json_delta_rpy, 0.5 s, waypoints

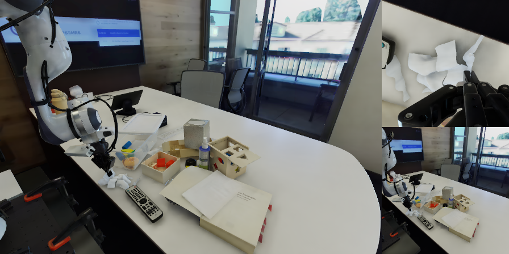R 402 181 42, 6 -22 -97, -26 94 -23, 2. Camera 112 -530 594, 70 57 -43, 63 -77 0

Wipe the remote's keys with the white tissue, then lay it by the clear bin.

{"arm": {"position": {"x": 1.7, "y": -0.3, "z": -0.3}, "rotation": {"roll": 0.3, "pitch": 0.0, "yaw": 1.2}, "grip": 0.00}}
